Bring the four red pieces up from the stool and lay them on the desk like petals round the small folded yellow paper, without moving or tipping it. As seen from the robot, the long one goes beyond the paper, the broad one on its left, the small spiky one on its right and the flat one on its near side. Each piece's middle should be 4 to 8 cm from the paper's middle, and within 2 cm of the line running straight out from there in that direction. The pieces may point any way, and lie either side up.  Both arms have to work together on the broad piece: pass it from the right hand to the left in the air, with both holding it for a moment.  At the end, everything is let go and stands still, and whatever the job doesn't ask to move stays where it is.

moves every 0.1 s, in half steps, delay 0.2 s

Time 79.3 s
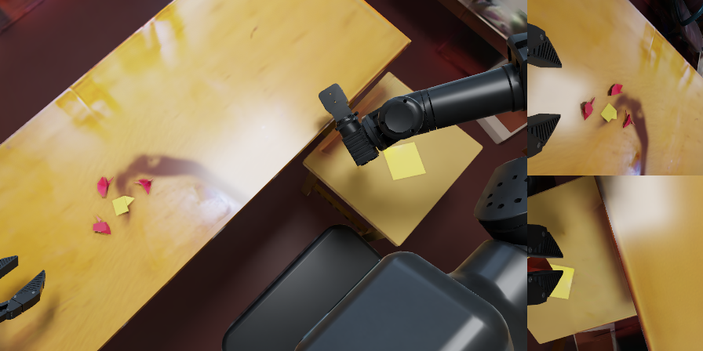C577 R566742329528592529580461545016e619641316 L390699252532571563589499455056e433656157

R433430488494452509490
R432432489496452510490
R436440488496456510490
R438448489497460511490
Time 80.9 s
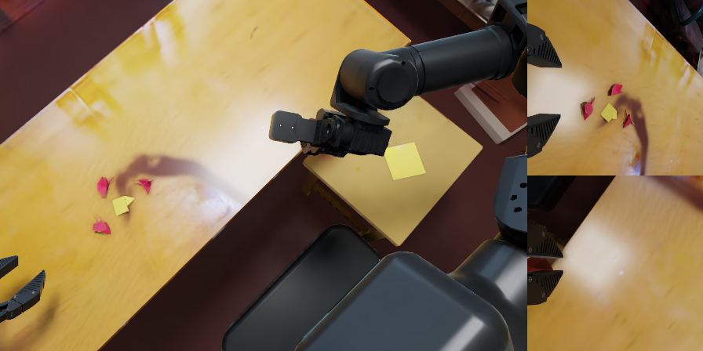C577 R524711320481595526516477596016e607637324 L390699252532571563589499455056e433656157

R450492493500488511490
R452494492499488510490
R458494492499492507490
R460494495499494507490
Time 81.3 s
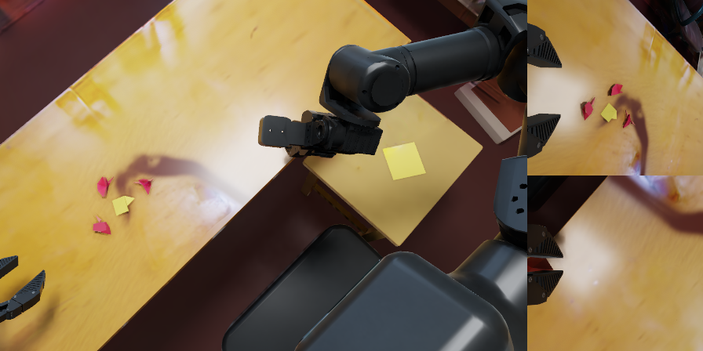C577 R515710318473593523509479597016e603639325 L390699252532571563589499455056e433656157

R477496497500496506490
R492498500
hold
hold
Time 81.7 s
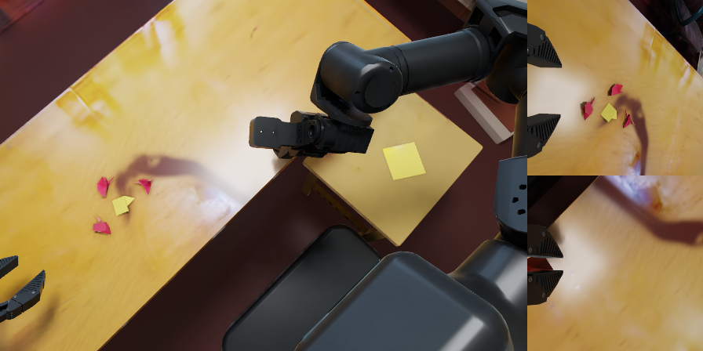C577 R509710317468592521506480598016e600641325 L390699252532571563589499455056e433656157

hold
R480498494500496503490
R462498490500492506490
R452498489500490508490
R453498490497492509490
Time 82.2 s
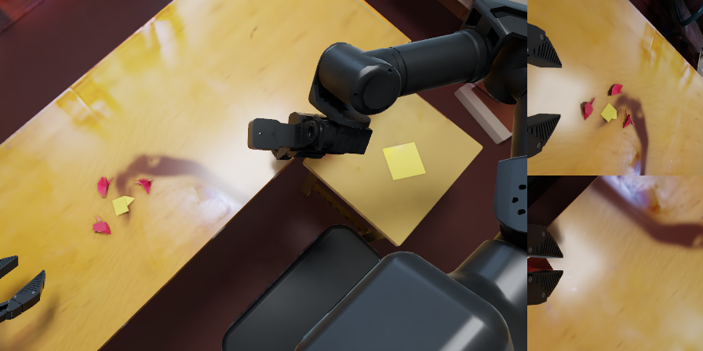C577 R507710316467592521504480598016e599641325 L390699252532571563589499455056e433656157

R455500489497492509490
R453500488499492507490
R455502483497494506490
R452502483497494509490e475502503
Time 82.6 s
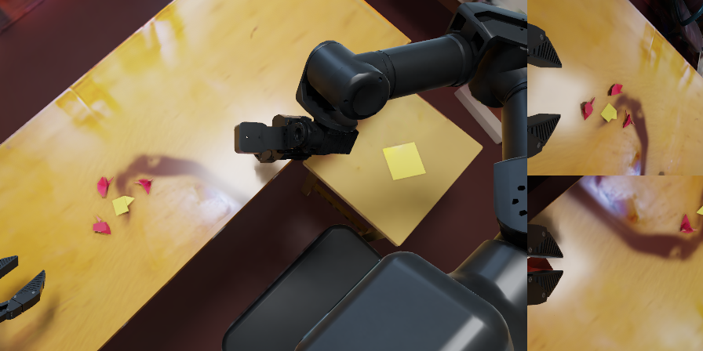C577 R498710314460590517499481598016e595644325 L390699252532571563589499455056e433656157

R452502483497492509490e475500503
R455500483497492506490
R452500481497494506490
R450502479497494506490
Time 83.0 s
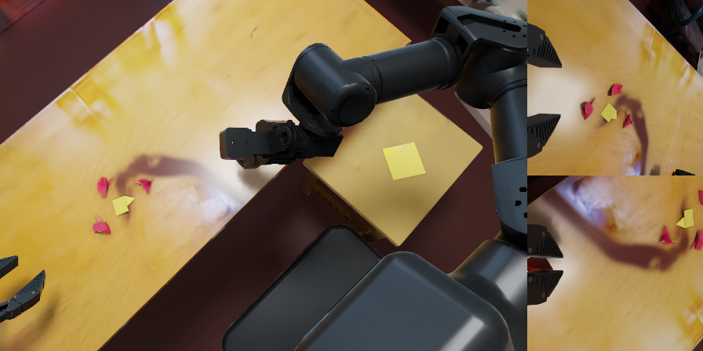C577 R488710311455588513495483598016e589646325 L390699252532571563589499455056e433656157

R449502478496494507490
R449502478496494507490
R450502476496494504490
R450500473496494504490
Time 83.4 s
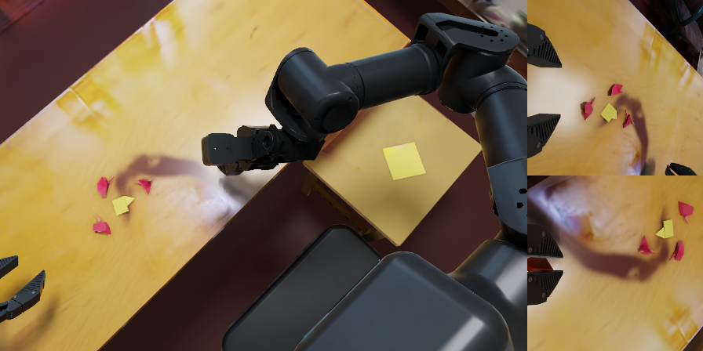C577 R478710307450586509492485599016e583648324 L390699252532571563589499455056e433656157

R449498472497494506490
R447498471497494506490
R447498468497494503490
R449498469497494503490
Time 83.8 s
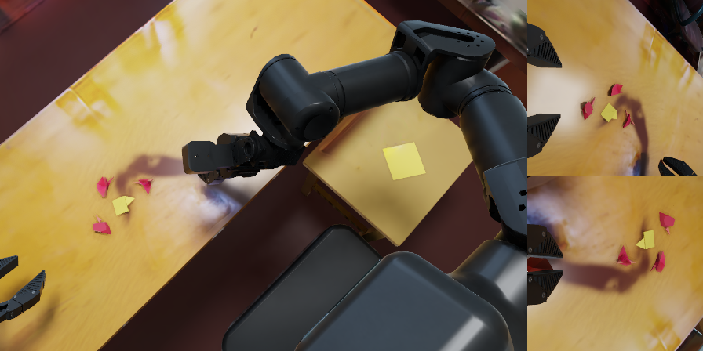C577 R468710302447585505488487598016e575651323 L390699252532571563589499455056e433656157

R450500468497494503490
R450500468497494503490
R449500464496494504490
R449500466497494503490
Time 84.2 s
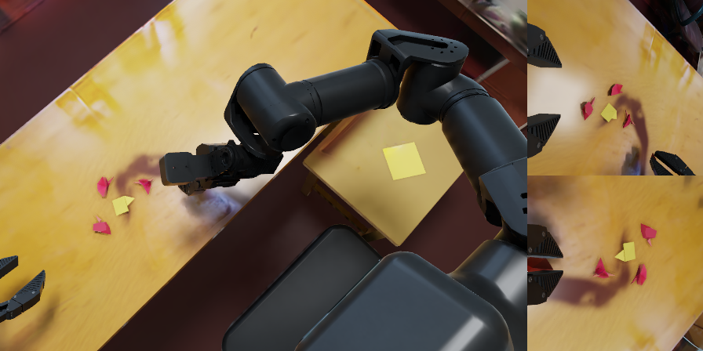C577 R458710295445583500484489598016e566652321 L390699252532571563589499455056e433656157

R450502465496494501490
R450500465496494501490
R453502465
R453504465499496501490
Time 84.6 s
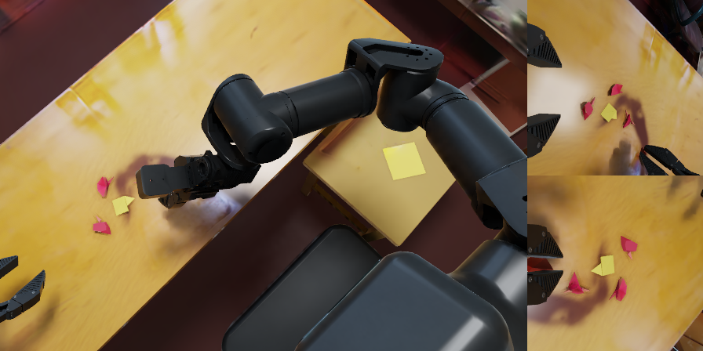C577 R448710288443582495481492598016e558653318 L390699252532571563589499455056e433656157

R453508462497494503490
R456510465496494501490
R460516466
R460518469499496501490
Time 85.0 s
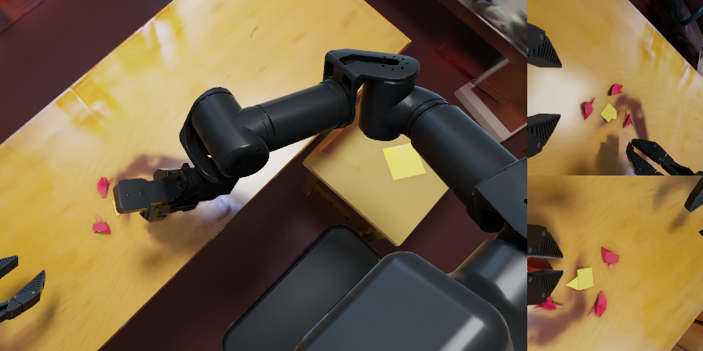C577 R438711281442581491477494597016e549653314 L390699252532571563589499455056e433656157

R469526469
R474532478499496499490
R483532483
R490528493
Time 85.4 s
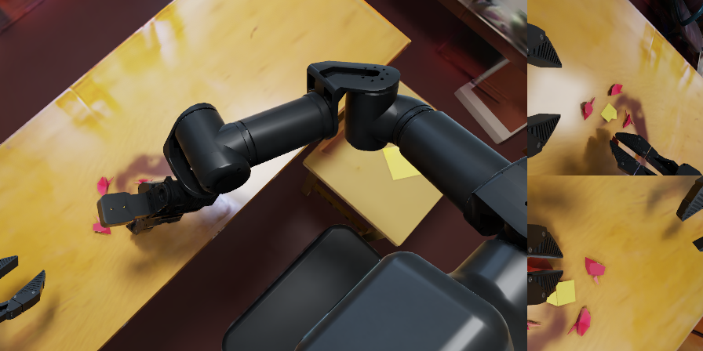C577 R431715275442581489475496597016e543653310 L390699252532571563589499455056e433656157

R496522496
R500522494
R501512496
R501506496
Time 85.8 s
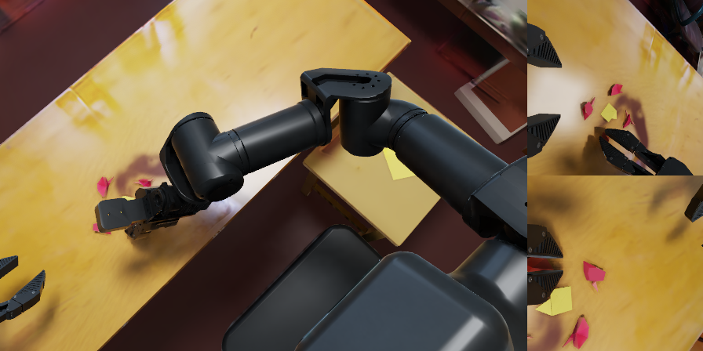C577 R429720274443581488474496596016e542654308 L390699252532571563589499455056e433656157

hold
hold
R500502497500500500523
R500502497500500500523
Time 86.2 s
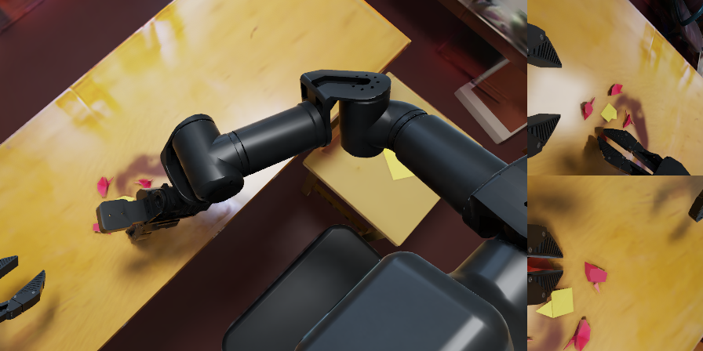C577 R429721274443581488474496596016e542655308 L390699252532571563589499455056e433656157

R499500499500500500519
R500500500500500500507
hold
hold
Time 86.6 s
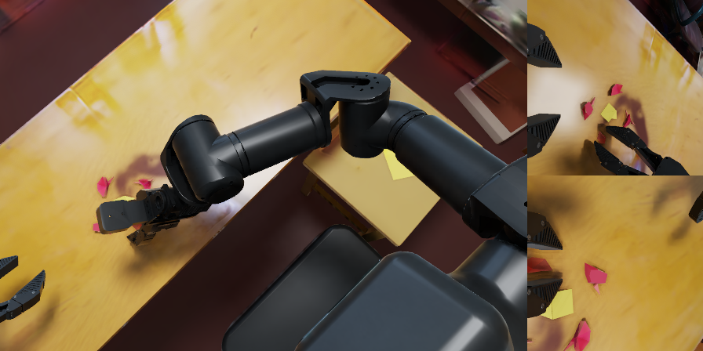C577 R429721273443581488474496596037e542655308 L390699252532571563589499455056e433656157

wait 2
R504480504
R510460507
R531440522
R551432534
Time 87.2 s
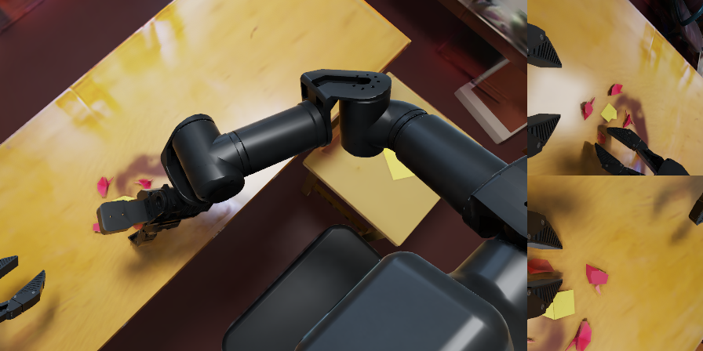C577 R430719273443581488474496596037e543654309 L390699252532571563589499455056e433656157

R557434542
R554434539
R547446535
R538454532
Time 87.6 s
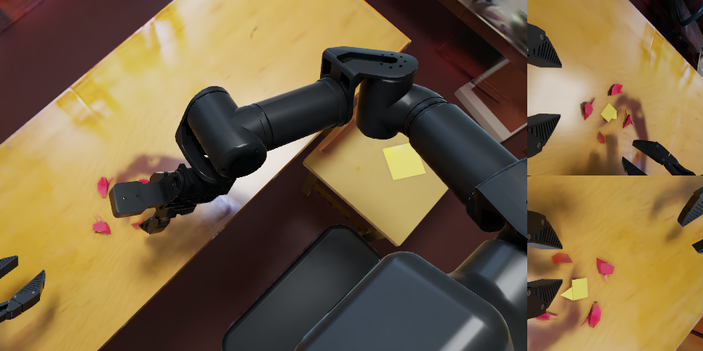C577 R440707279443581487474497596037e550651315 L390699252532571563589499455056e433656157

R530470524
R521480518
R513490510
R504494504
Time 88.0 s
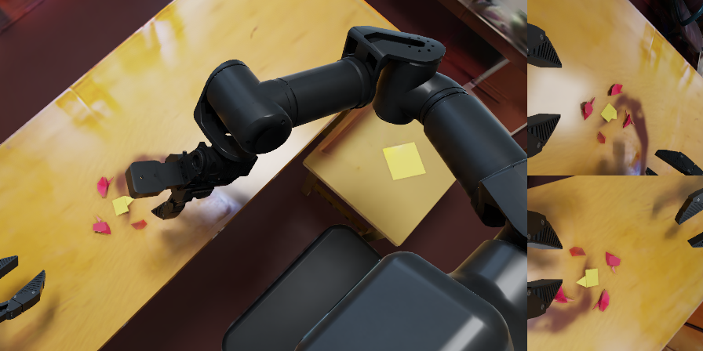C577 R448700284443581488474496596037e557648320 L390699252532571563589499455056e433656157

hold
hold
hold
hold
